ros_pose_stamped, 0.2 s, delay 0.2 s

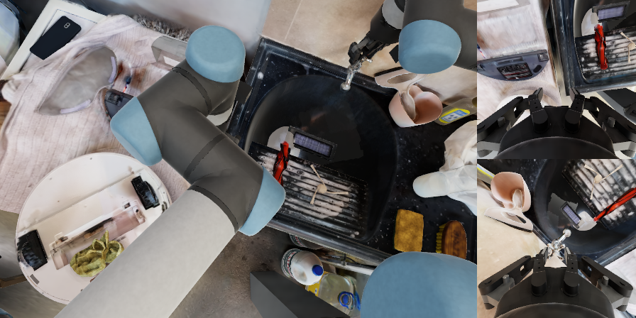R 704 -361 366, 7 -9 -99, -43 89 -11, 37. L 491 16 329, -13 5 -99, -49 -87 2, 60. Camera 311 17 935, 23 -12 -97, -3 -99 12
right_pose: {position: {x: 0.7039, y: -0.3607, z: 0.3663}, orientation: {x: -0.224, y: 0.973, z: -0.050, w: 0.023}}
right_gripper: {position: 0.0371}
left_pose: {position: {x: 0.4913, y: 0.0156, z: 0.3289}, orientation: {x: -0.964, y: 0.256, z: 0.068, w: 0.008}}
left_gripper: {position: 0.0599}

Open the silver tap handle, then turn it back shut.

right_pose: {position: {x: 0.7037, y: -0.3613, z: 0.3643}, orientation: {x: -0.206, y: 0.977, z: -0.047, w: 0.023}}
right_gripper: {position: 0.0374}
left_pose: {position: {x: 0.4914, y: 0.0156, z: 0.3289}, orientation: {x: -0.964, y: 0.256, z: 0.068, w: 0.007}}
left_gripper: {position: 0.0603}
